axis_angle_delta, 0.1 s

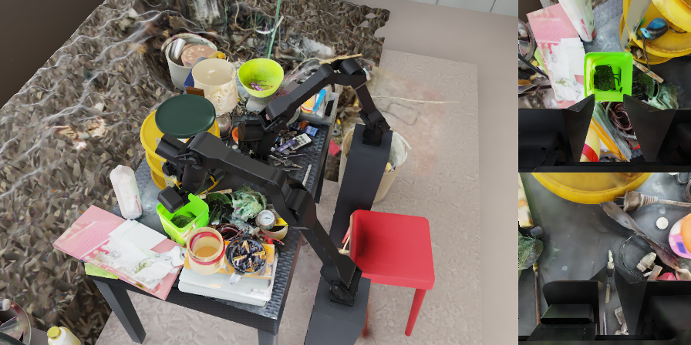R 371 -60 23, 30 6 -95, 23 -97 1, 7. L 463 246 191, 28 -4 -96, -43 -90 -9, 43. Camera 79 850 1157, 18 -60 -78, -96 -29 0

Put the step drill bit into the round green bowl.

right position: 0.0 -2.0 4.5; rotation: 0.04 0.06 -1.00 1.4; gripper: 0.0
left position: -0.1 0.0 0.2; rotation: -0.99 0.16 0.07 0.4; gripper: 4.3
